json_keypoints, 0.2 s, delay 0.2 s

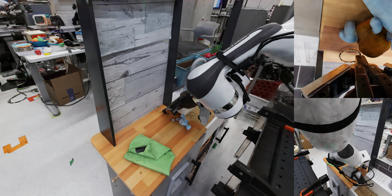R 676 -47 24, 63 20 -75, -30 95 1, 4. Camera 366 390 449, 59 -58 -56, -68 -73 4
{"arm": {"points": [599.9, -71.2, 113.6, 679.6, -58.0, 24.0, 672.4, -35.3, 24.1]}}

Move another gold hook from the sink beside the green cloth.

{"arm": {"points": [598.3, -72.1, 128.3, 679.5, -63.9, 38.7, 669.1, -31.2, 38.9]}}
